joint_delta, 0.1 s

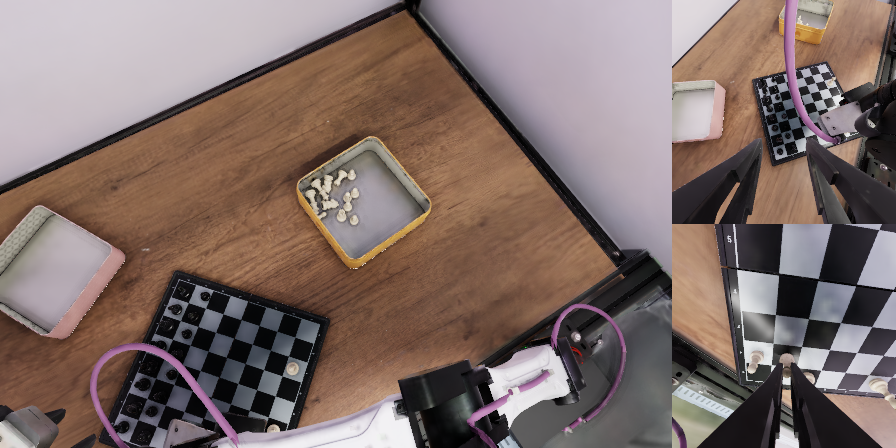R joints 73 138 122 -74 0 24, 136 143 44, -1 -1 -100, 75 -66 0, 7. L joints 18 78 69 -76 42 81, 258 272 204, 27 -61 -75, -91 -42 1, 43. Camera 152 -9 750, 29 -19 -94, -52 -86 2

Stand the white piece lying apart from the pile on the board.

R502498497502505503495
